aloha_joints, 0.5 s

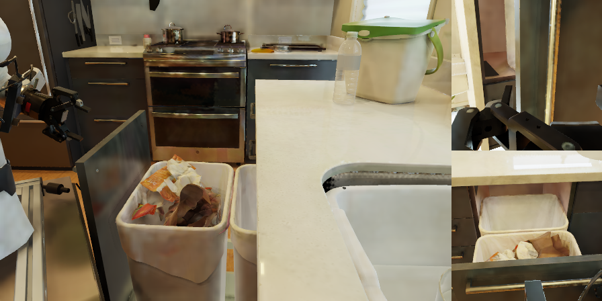R joints -33 -39 123 -139 -28 120 51, 207 328 -40, 77 -50 -41, -34 22 -91, 88. Camera 141 -613 237, 44 82 -38, 88 -47 0
[-0.573, -0.678, 2.147, -2.421, -0.481, 2.097, 0.897, 1.00]

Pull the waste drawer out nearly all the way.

done
